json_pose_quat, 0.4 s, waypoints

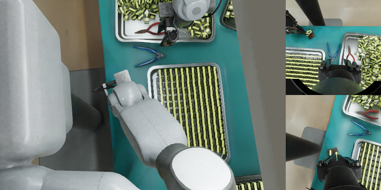R 219 22 59, -5 20 -98, 97 25 0, 7. L 354 200 103, -26 0 -97, 0 100 0, 51. Camera 255 -144 1098, 2 15 -99, 99 -11 0
{"right": {"position": [0.219, 0.022, 0.059], "rotation": [0.083, -0.607, -0.788, -0.065], "gripper": 0.007}, "left": {"position": [0.354, 0.200, 0.103], "rotation": [0.130, 0.001, -0.992, 0.001], "gripper": 0.051}}

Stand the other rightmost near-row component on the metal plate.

{"right": {"position": [0.218, 0.023, 0.034], "rotation": [0.083, -0.606, -0.788, -0.065], "gripper": 0.004}, "left": {"gripper": 0.052}}
